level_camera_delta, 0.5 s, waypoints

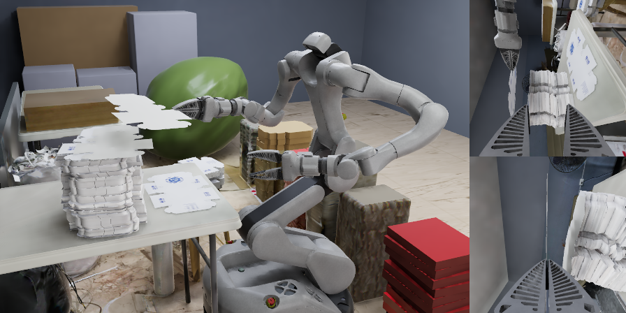R -224 462 1782, -80 -11 -59, -16 99 3, 1. L 62 614 1596, -95 10 30, 10 99 -2, 69. Camera 814, 0 34 94, 100 0 0

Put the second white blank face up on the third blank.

R588531615537513547499 L539460456503513511501
